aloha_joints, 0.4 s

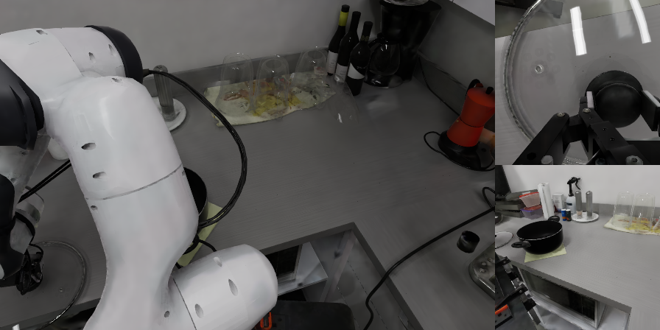R joints 32 31 29 -133 -40 155 84, 204 464 50, 0 0 -100, -18 98 0, 47. Camera -176 -84 874, 69 2 -73, 3 -100 0
[0.558, 0.548, 0.507, -2.313, -0.696, 2.705, 1.473, 0.54]

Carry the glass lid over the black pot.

[0.545, 0.536, 0.522, -2.318, -0.677, 2.695, 1.457, 0.09]
